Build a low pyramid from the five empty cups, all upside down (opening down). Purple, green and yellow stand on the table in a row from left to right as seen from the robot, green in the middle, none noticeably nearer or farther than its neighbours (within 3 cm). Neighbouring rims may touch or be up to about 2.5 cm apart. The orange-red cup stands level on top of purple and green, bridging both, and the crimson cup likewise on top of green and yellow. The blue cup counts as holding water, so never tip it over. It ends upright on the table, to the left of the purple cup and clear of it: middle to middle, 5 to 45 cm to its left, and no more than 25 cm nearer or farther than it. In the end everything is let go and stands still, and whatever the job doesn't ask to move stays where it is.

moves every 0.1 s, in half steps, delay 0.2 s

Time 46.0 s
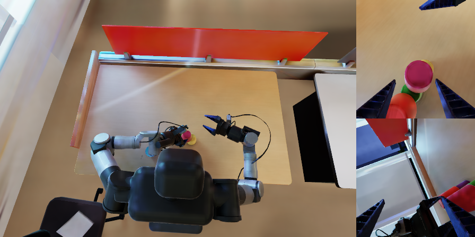C571 R540771343418519554501595467102e593751244 L510791325560571536551501414073e406732293

L443494521498464500516e484524467
L465502514500478500516e493522476
L486502505500490500509
L496502498
hold
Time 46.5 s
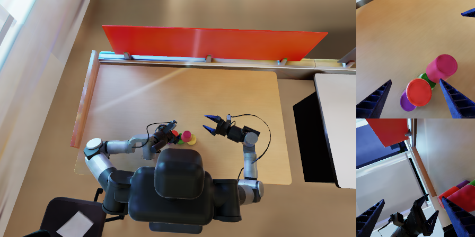C571 R540771343418519554501595467102e593751244 L496786330548571552573501432088e399733287

hold
hold
hold
hold
hold
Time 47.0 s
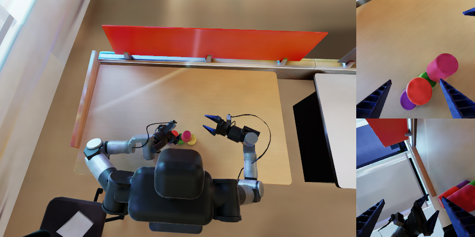C571 R540771343418519554501595467102e593751244 L496786330547571552573501432088e399733286

hold
hold
hold
hold
hold
